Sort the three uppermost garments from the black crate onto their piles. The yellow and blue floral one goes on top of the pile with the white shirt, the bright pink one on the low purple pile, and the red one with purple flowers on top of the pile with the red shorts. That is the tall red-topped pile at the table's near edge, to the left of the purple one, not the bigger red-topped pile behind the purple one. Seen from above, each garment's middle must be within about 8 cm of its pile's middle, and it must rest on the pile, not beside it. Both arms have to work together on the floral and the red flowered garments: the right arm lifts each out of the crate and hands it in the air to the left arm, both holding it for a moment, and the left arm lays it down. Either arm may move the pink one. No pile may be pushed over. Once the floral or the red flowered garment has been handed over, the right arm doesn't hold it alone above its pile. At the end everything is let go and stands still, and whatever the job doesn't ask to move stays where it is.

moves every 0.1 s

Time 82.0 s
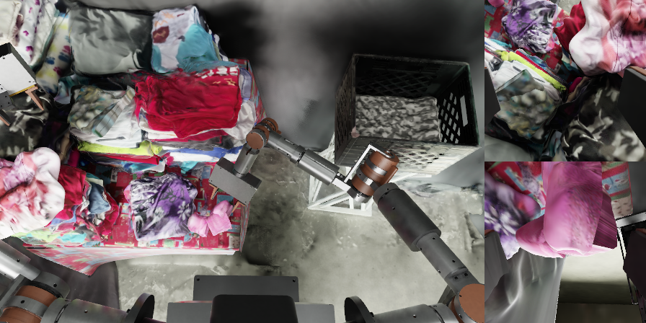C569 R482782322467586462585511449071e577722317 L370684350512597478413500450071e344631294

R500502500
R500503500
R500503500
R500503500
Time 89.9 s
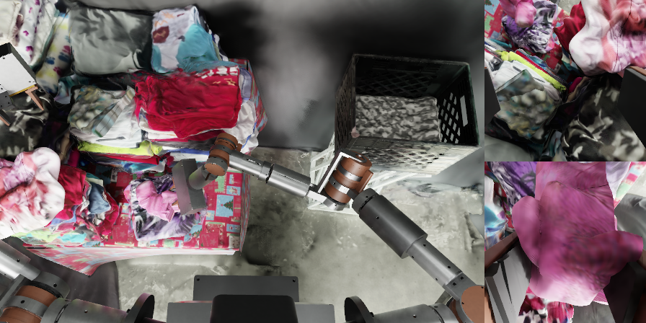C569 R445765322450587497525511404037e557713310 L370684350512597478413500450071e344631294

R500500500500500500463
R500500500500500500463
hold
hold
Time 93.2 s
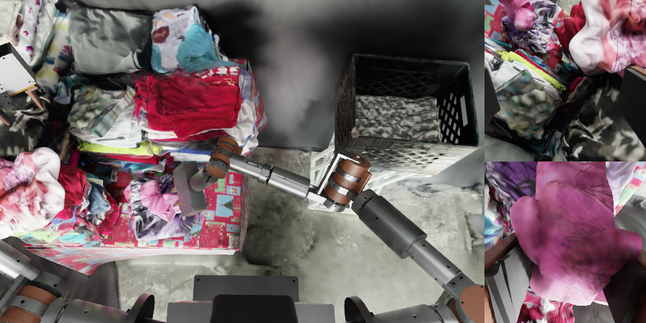C569 R445771322450587497524511404037e558715309 L370684350512597478413500450071e344631294

R500502500
R500502500e500496501
R500503500
R500502501
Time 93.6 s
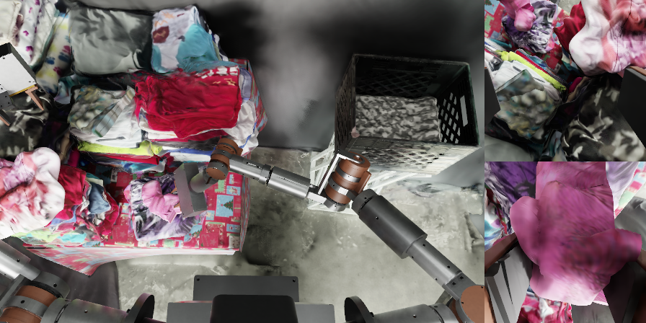C569 R445773322450587498525512404036e558715309 L370684350512597478413500450071e344631294

R500502500
R500503500
R500503500
R500502500
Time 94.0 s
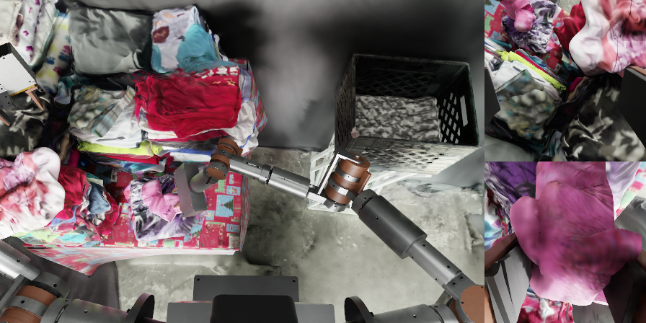C569 R445773322450587498524512404036e558715309 L370684350512597478413500450071e344631294

R500502500
R500503500
R500503500
R500502499
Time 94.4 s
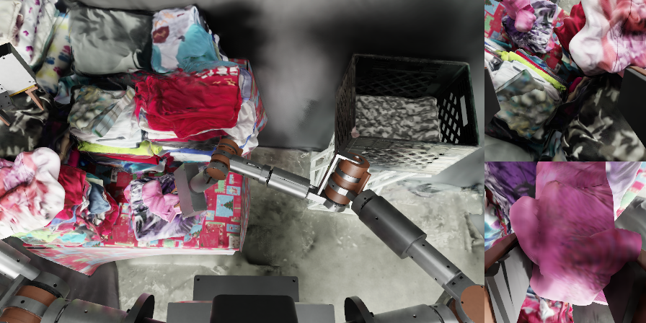C569 R445774322450587497524511404036e558715309 L370684350512597478413500450071e344631294

R500502499
R500503500
R500503500
R500502500
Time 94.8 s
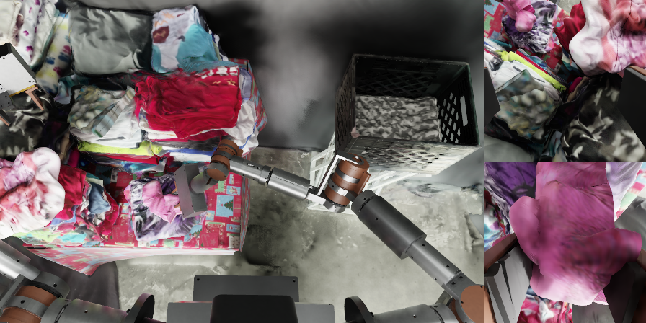C569 R445775322450586497524511404036e558716309 L370684350512597478413500450071e344631294

hold
R500502500
R500502500
R500502500
R500503500
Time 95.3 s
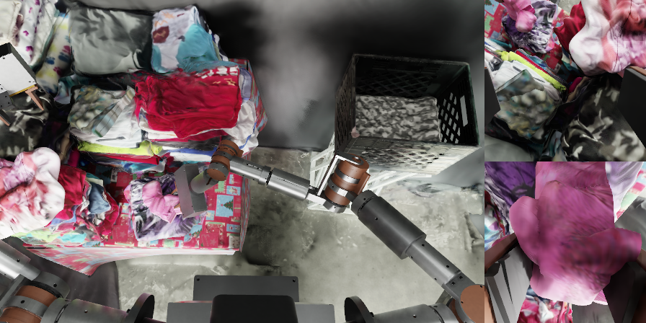C569 R445776322450586497524511404036e558716309 L370684350512597478413500450071e344631294

R500503500
R500500500
R500500500
R501500500
R501499500
R501498500
R501498500
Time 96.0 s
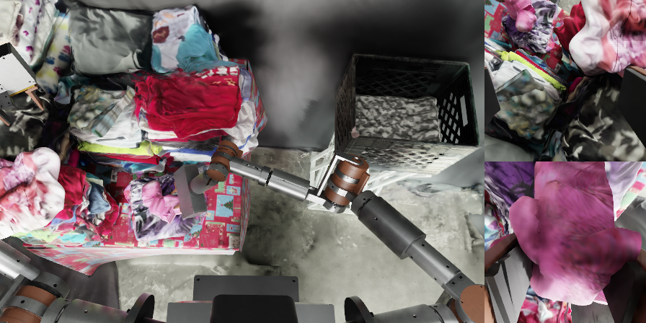C569 R444775321449586497525511404036e558716309 L370684350512597478413500450071e344631294

hold
hold
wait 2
R500501500500500500508
R500502500
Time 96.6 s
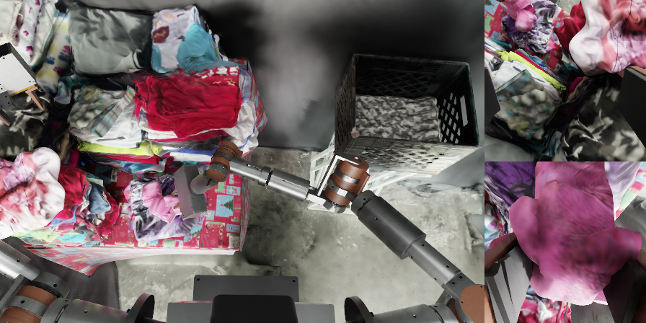C569 R444775321450586497525511404037e558716309 L370684350512597478413500450071e344631294

R500503500
hold
R500500499500500500514
R500500499500500500513
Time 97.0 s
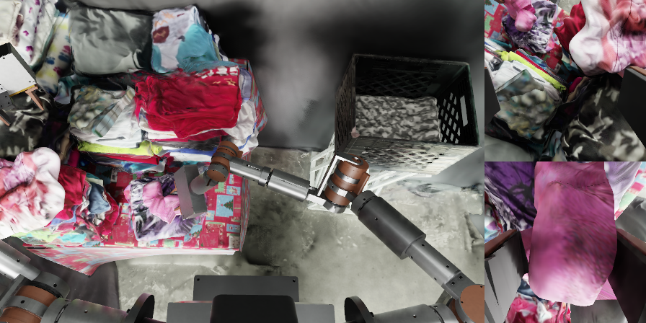C569 R445776321450586497525511404049e558717309 L370684350512597478413500450071e344631294

hold
hold
hold
hold
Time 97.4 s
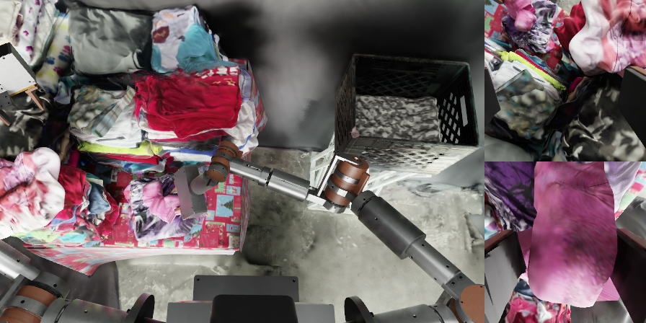C569 R445776321450586497525511404050e558717309 L370684350512597478413500450071e344631294

R500500500500500500514
R500500500500500500514
hold
hold
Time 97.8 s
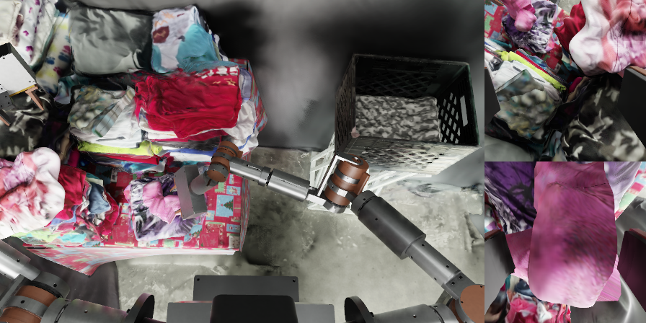C569 R445776321450586497525511404064e558717309 L370684350512597478413500450071e344631294

hold
hold
hold
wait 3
R502497500
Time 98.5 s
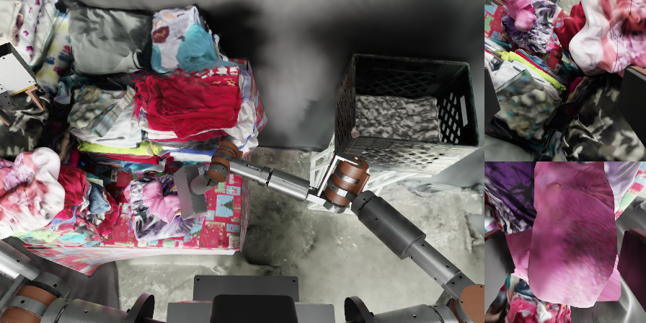C569 R445776321450586497525511404064e558717309 L370684350512597478413500450071e344631294

R504493500
R507489501500500500507
R509486502500500500507
R513480503
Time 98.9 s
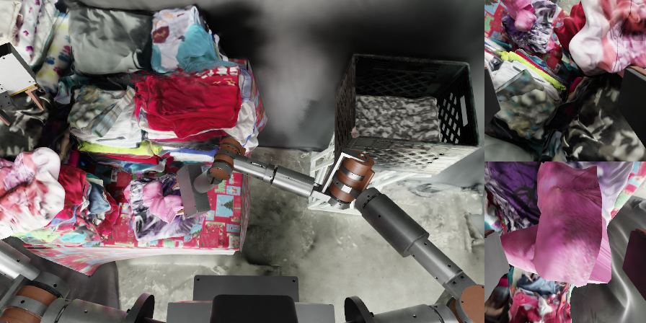C569 R448771321450586497525511404071e562715312 L370684350512597478413500450071e344631294

R516475503
R521469505
R525464505
R528460507
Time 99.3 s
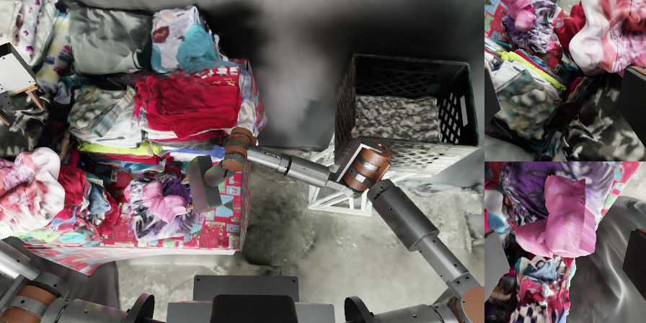C569 R458758322450587497525511404071e570711318 L370684350512597478413500450071e344631294

R530458508
R528460508
R526463508e519491510
R522469507e514495507
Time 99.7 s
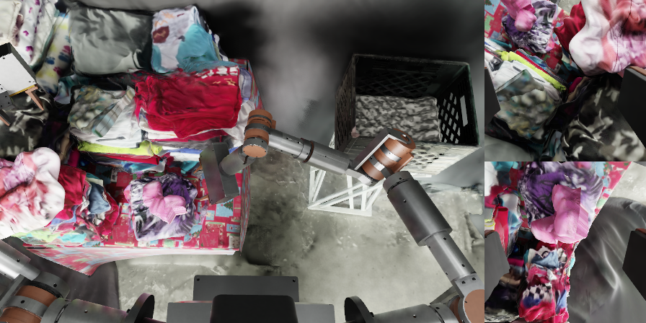C569 R469741325450587497525511404071e578705323 L370684350512597478413500450071e344631294

R518475505
R514481503
R510486503
R505493502
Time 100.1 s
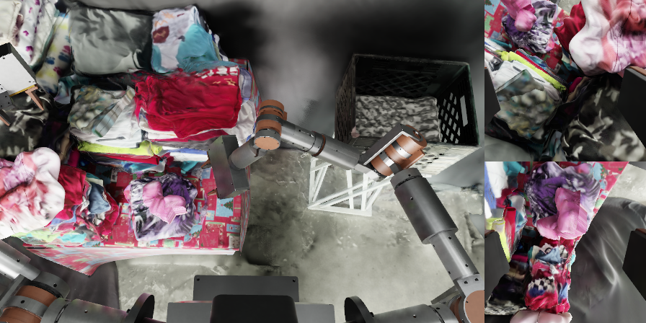C569 R474735326450587497525511404071e582702325 L370684350512597478413500450071e344631294

R502498501
hold
hold
hold
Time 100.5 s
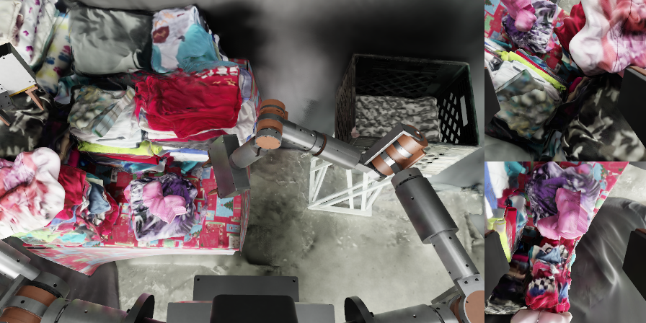C569 R475734326450587497525511404071e583702325 L370684350512597478413500450071e344631294

hold
hold
hold
hold
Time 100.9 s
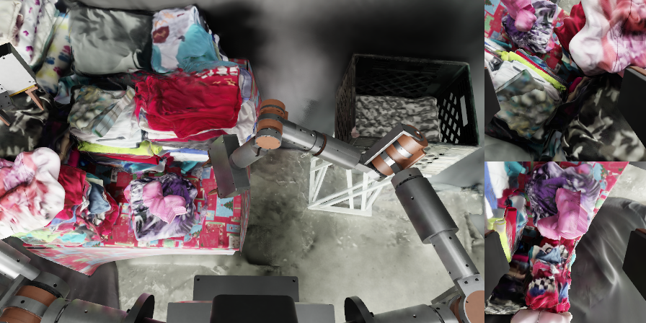C569 R475734326450587497525511404071e583702325 L370684350512597478413500450071e344631294

hold
hold
hold
hold
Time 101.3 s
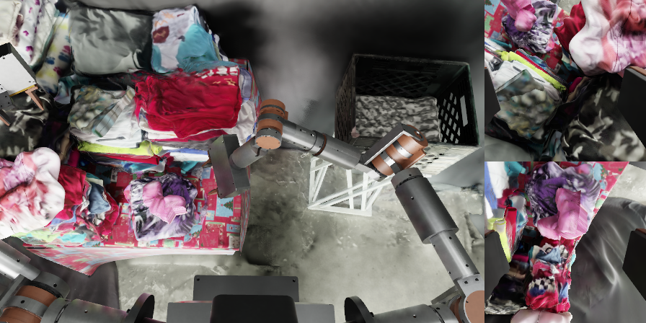C569 R475734326450587497525511404071e583702325 L370684350512597478413500450071e344631294

done
